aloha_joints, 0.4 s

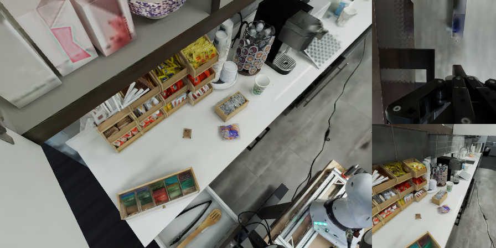R joints 92 35 -14 -142 5 167 -17, 119 387 -91, 7 -17 -98, -100 -3 -7, 0. Camera 390 517 1037, 33 -29 -90, -65 -76 0
[1.601, 0.607, -0.240, -2.477, 0.086, 2.917, -0.290, 0.00]

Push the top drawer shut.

[1.522, 0.710, -0.259, -2.367, 0.061, 2.954, -0.345, 0.00]
